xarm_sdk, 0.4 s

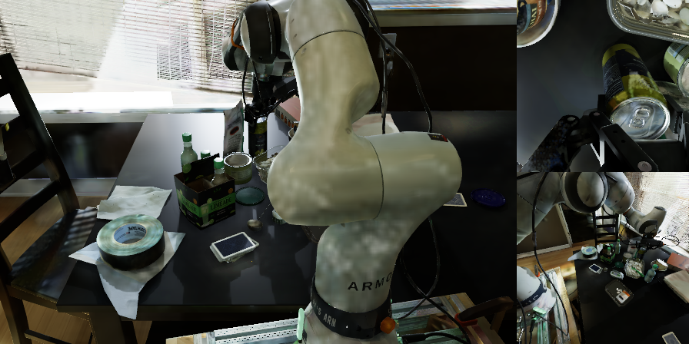R 783 1 125, 14 14 -98, -72 69 0, 59. Camera -491 229 772, 83 -15 -53, -18 -98 -1
arm.set_servo_cartesian([783.2, 0.7, 124.8, -179.8, 11.1, -133.8])
arm.set_gripper_position(572)

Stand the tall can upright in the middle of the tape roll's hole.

arm.set_servo_cartesian([744.9, 10.9, 242.0, -180.0, 10.8, -133.8])
arm.set_gripper_position(184)
